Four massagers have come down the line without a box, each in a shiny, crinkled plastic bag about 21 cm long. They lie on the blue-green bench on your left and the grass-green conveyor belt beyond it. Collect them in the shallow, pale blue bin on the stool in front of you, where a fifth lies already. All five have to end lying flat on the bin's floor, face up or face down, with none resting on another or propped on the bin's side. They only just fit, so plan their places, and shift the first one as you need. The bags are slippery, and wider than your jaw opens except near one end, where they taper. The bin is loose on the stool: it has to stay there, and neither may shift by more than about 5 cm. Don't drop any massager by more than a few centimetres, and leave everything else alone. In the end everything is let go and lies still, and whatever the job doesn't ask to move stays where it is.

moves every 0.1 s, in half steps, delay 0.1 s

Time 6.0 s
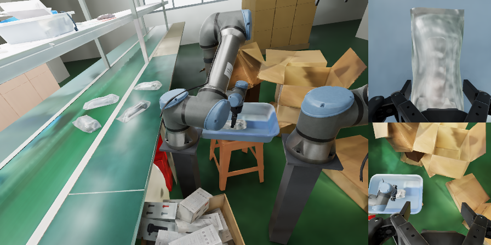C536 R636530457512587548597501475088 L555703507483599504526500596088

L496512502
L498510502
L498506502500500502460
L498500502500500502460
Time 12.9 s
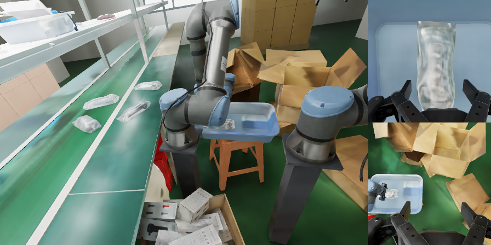C536 R636530457512587548597501475087 L537690512483598504525500597088

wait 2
L491494511
L467472544
L427440588500504498500
L383404629500506498500
L338376648500510498500
L296352650500510500500
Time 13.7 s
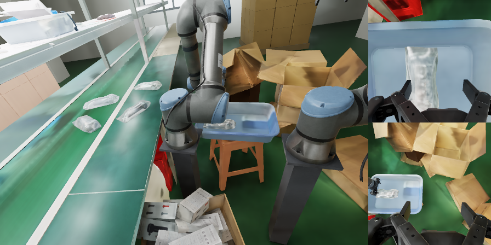C536 R636530457512587548597501475087 L523678528484599505527500596088

L263334634500510500500
L340388577
L333384556502506502500
L312372539500508502500
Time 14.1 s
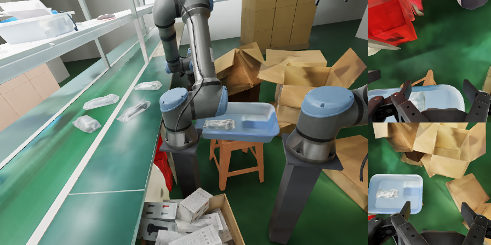C536 R636530457512587548597501475087 L487653549484599506533500594088

L330384534500506502500
L348394513500506502500
L358402498500506504500
L331382494500506504500
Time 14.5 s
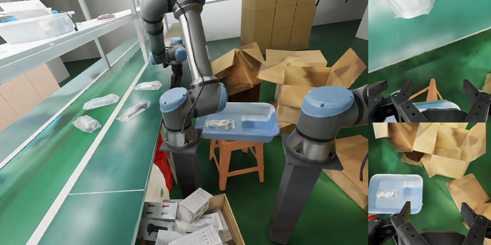C536 R636530457512587548597501475087 L459633554483598507536500593088

L395426490
L451466493
L488492499
hold
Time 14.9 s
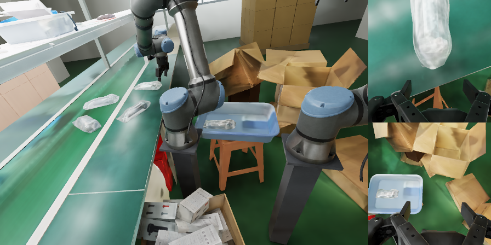C536 R636530457512587548597501475087 L441620553482598507538501592088

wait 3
L449502519500498498500
L351504551500492496500
L307506559500490496500
L370506536500494498500
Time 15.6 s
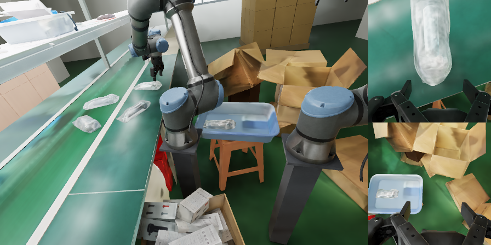C536 R636530457512587548597501475087 L426620558483598507536500593088

L462504506
hold
hold
hold
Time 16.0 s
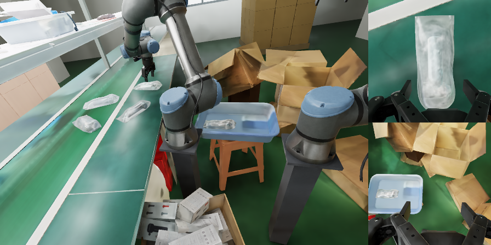C536 R636530457512587548597501475087 L415621561484598506534500594088

hold
L500512500498498500500
L498524500
L498524500
L496524502
L496528500
L494538500
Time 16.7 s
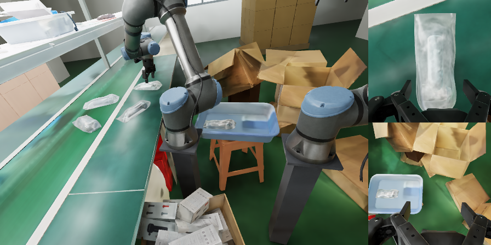C536 R636530457512587548597501475087 L415624561483598506533500594088

L494538498
L494538498
L494536500
L494530500
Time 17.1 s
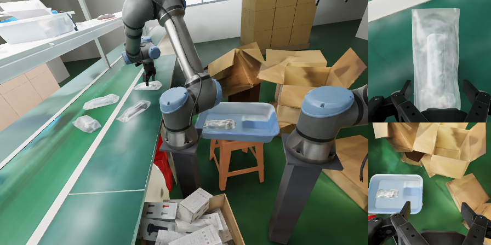C536 R636530457512587548597501475087 L414631561483598506534500594088

L496526500
L496524498
L496522498
L496518498
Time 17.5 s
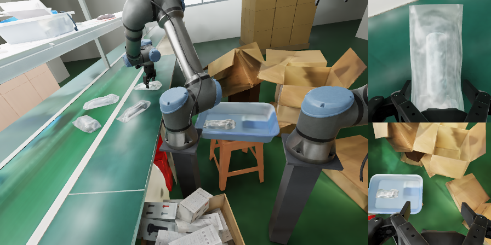C536 R636530457512587548597501475087 L414634562483598506533500594088

L498510498500498498460
L498504500500498498460
L498500498500500498460
L498500498498500500460
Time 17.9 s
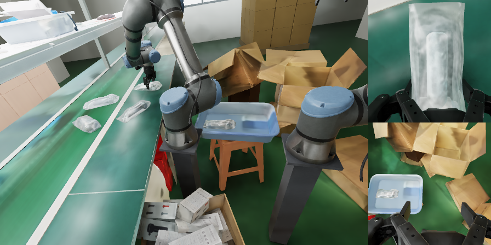C536 R636530457512587548597501475087 L413636562484599506533500594079

L498500498500500500460
L500498500500500500460
L500496500
L498494500
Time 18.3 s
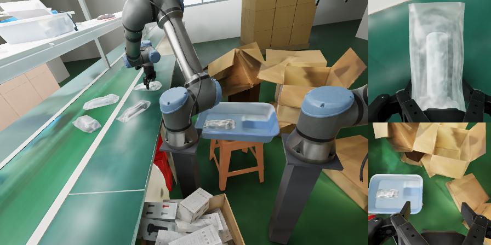C536 R636530457512587548597501475087 L413636561484599505533500594079

L498486500
L498482500
L498472502
L498468502
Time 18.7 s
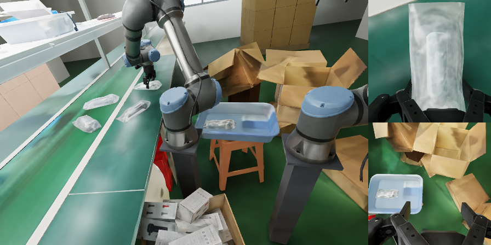C536 R636530457512587548597501475087 L414634561484599505534500594079

L498462502
L498464502
L498464502
L498470502
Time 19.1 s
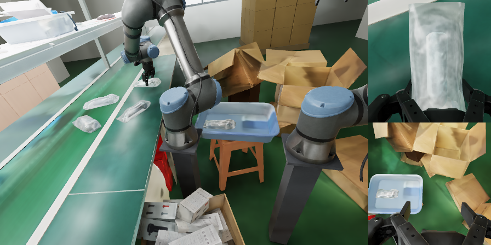C536 R636530457512587548597501475087 L413628561484599505534500594079

L498480502
L498492502
L498496502
hold
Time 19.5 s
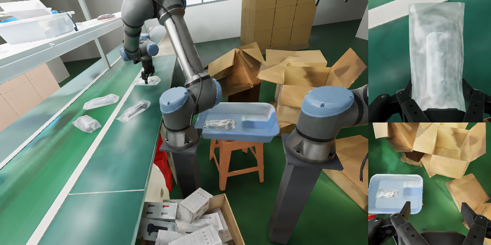C536 R636530457512587548597501475087 L413625561484599505534500594079

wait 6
L520500501
L574500502500504502490
L654500497500508502490
L727502483500512504490
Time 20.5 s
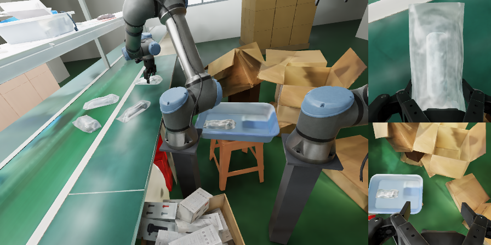C536 R636530457512587548597501475087 L421624562484598506534500594079

L776502460500516504490
L798504428500518504490
L693502443500512502490
L684504423502512504490
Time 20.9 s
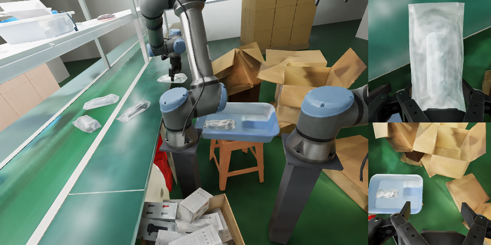C536 R636530457512587548597501475087 L468624554482598508543501590078

L689506401504514504490
L742510356504520504490
L690508361504516504490
L637508382502512504490
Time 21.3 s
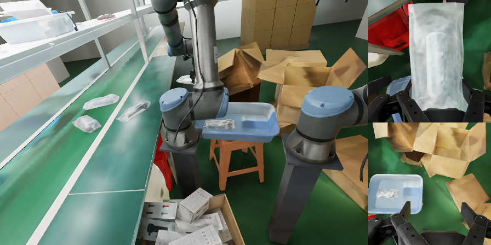C536 R636530457512587548597501475087 L508625532481597512552499585078

L582506421502508502490
L534504464
L507502490
hold
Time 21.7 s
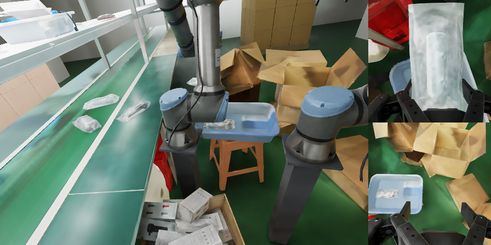C536 R636530457512587548597501475087 L518626522481597514555499583078

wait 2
L506520494498496500490
L523570481496490498490
L546636457492480496490
L560692426490474495490
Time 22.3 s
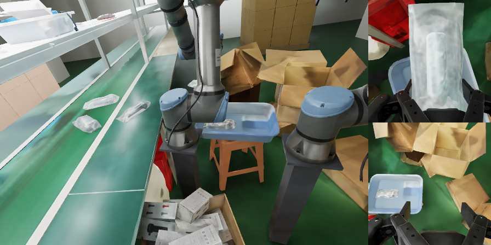C536 R636530457512587548597501475087 L520633520481597512552500586078

L564716396486468495490
L555716371486466497490
L542694361486468501490
L525652374490474503490
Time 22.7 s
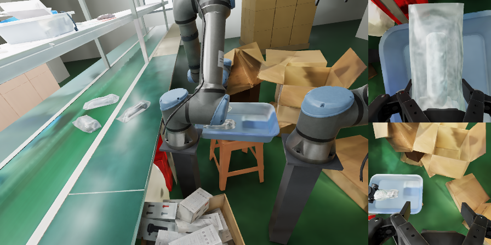C536 R636530457512587548597501475087 L531670502482598501534505594078

L513596413492484502490
L504544458496492500490
L501512488
hold
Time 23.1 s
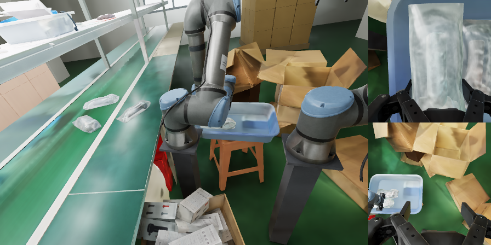C536 R636530457512587548597501475087 L533686488481598495525510596078

hold
hold
L500514498
L498526496500502502490
L498530496
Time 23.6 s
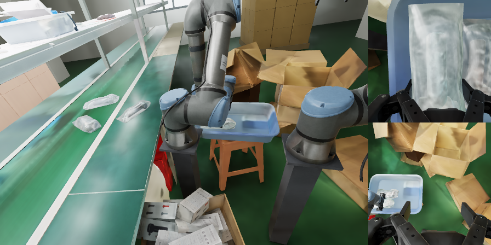C536 R636530457512587548597501475087 L533687488481598495525510596078

L500528498
L502530500
L502534502
L500534502
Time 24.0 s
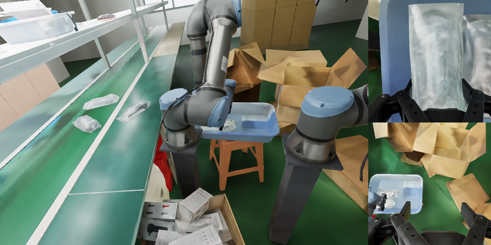C536 R636530457512587548597501475087 L533692487481598495525510596078

L500534500
L500534500
L500534500
L500522502
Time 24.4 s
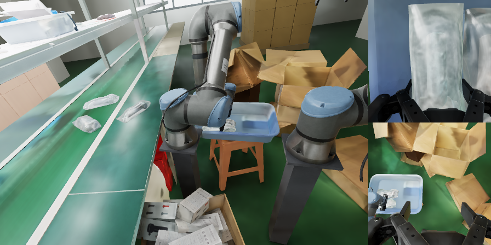C536 R636530457512587548597501475087 L533698487481598495525510596078

L500518500
L500516502
L500520500
L500518502
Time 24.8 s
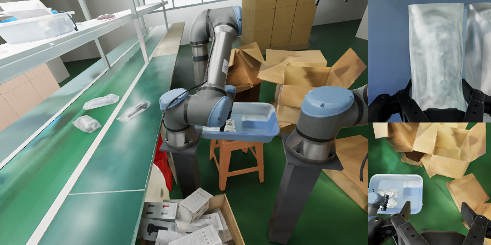C536 R636530457512587548597501475087 L533702487481598495525510596078

L500510500500500500514
L500504502500500500510
L500500500500500500510
L500500500500500500508
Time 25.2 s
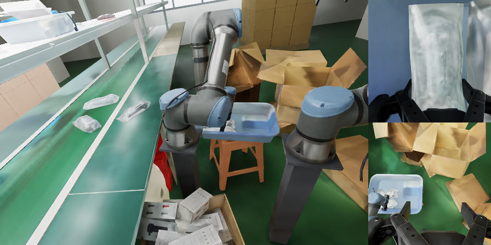C536 R636530457512587548597501475087 L533704487481598495525510596084

hold
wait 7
L500496500
L500488500
L500482500
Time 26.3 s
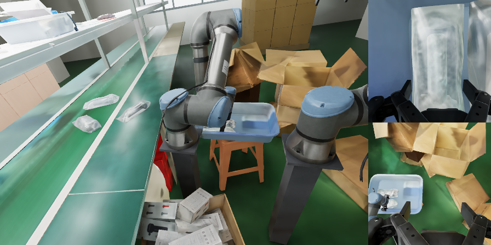C536 R636530457512587548597501475087 L533703487480598495525510596088

L500474500
L500470500
L500466500
L500466500
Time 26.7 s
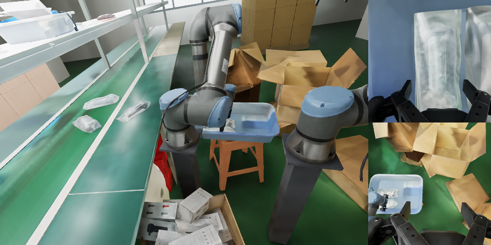C536 R636530457512587548597501475087 L533699487480598495525510596088

L500466500
L500472502
L500474502
L500472500
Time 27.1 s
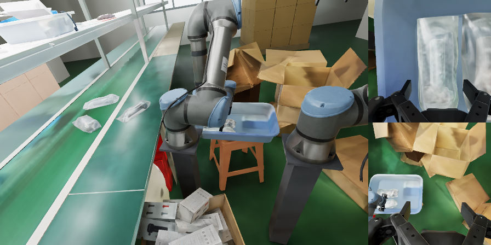C536 R636530457512587548597501475087 L533693487480598495525510596088

L500466500
L500466500
L500466500
L500474500
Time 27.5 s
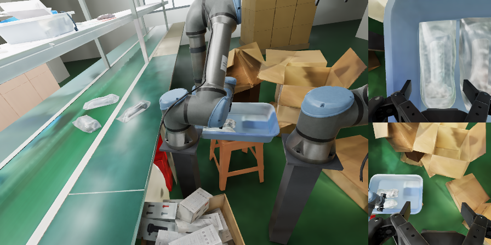C536 R636530457512587548597501475087 L533688487480598495525510596088

L500484500
L500496500
hold
hold
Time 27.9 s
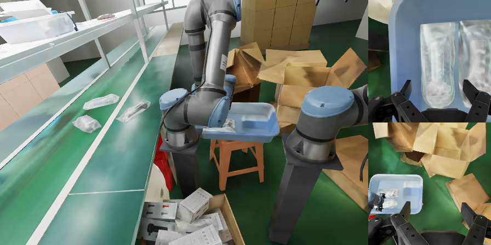C536 R636530457512587548597501475087 L533685487481598495525510596088

hold
L489492515502500500500
L457468557506498504500
L404430612513498509500
L343390655519496515500
L282354669521494521500
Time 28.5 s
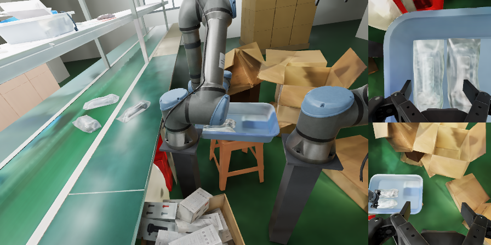C536 R636530457512587548597501475087 L522677499477597499524506597088

L342396609513494515500
L311378595511492521500
L262350578510490527500
L286364569509492523500
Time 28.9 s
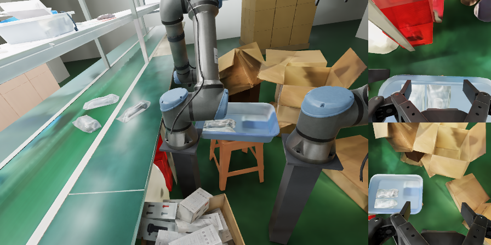C536 R636530457512587548597501475087 L481651524463592508519499598088

L281358531504490526500
L263344498500486530500
L287360494500486526500
L316374467497488522500
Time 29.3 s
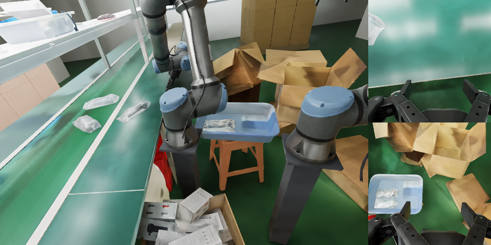C536 R636530457512587548597501475087 L444627527448585506512500599088

L331378450495488520500
L304352431494484526500
L383406447493488516500
L448458475496494508500
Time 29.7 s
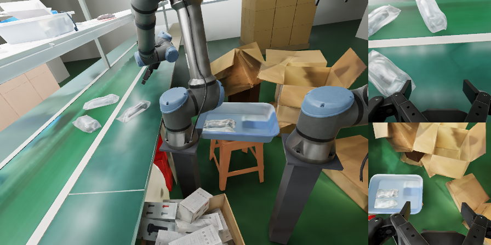C536 R636530457512587548597501475087 L414605518437578499504505600088

L488488495
hold
hold
hold
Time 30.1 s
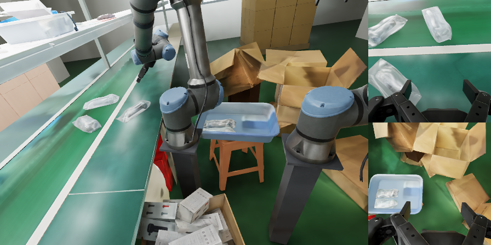C536 R636530457512587548597501475087 L410602516436577497502506600088

L496506492502496496500
L484522469507480488500
L470542438515460475500
L467560408522438465500
L472566391526424458500
L483566385527412456500
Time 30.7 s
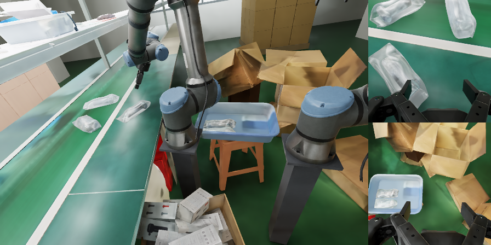C536 R636530457512587548597501475087 L405611501455588488469497595088

L496556390526410458500
L506544403522414463500
L512530427516430471500
L511518455509454481500
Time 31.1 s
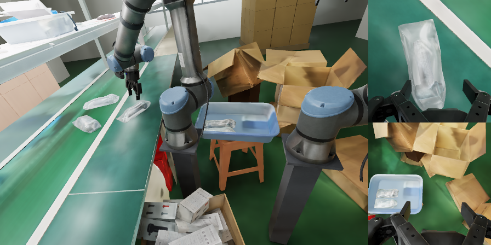C536 R636530457512587548597501475087 L404619485482597485428497569088

L507508480504478492500
L502502494502494498500
hold
hold
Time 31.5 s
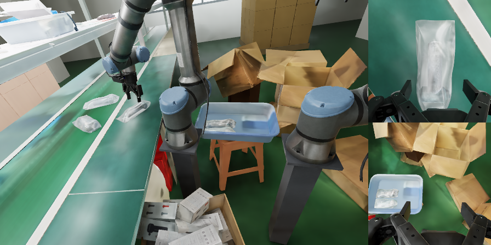C536 R636530457512587548597501475087 L406621481490598486418500558088

hold
hold
L500512498
L498524496498500498500
L498526496
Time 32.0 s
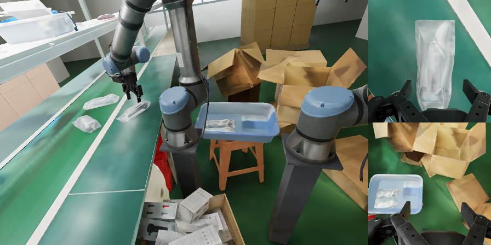C536 R636530457512587548597501475087 L405622481490598486418500558088

L498526496
L496526496
L498534494
L496534494
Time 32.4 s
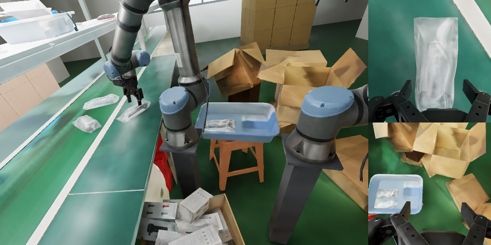C536 R636530457512587548597501475087 L405627480490598485418501558088

L496534494
L496534494
L498526494
L500522496
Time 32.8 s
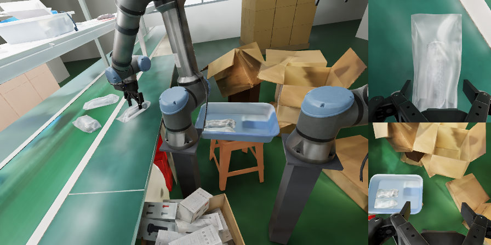C536 R636530457512587548597501475087 L404632479490598485418501558088

L500520496
L500520496
L498516496
L498508498500500500460
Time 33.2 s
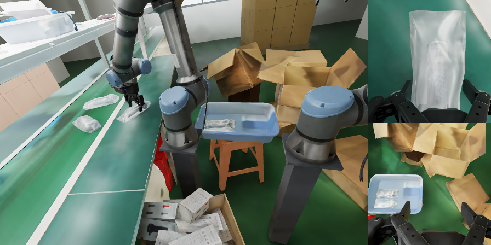C536 R636530457512587548597501475087 L404636479490598485418501558088

L500500500500500500460
L500498500500500500460
L502498500500500500460
L500498500500500500460
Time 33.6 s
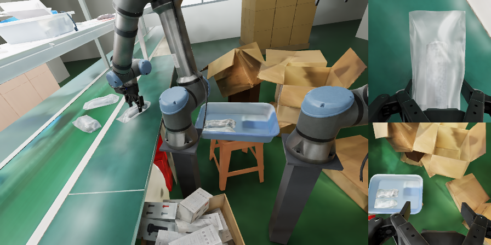C536 R636530457512587548597501475087 L404636478490598485418501558079

L500498500500500500460
L500496500
L498494500
L498486500
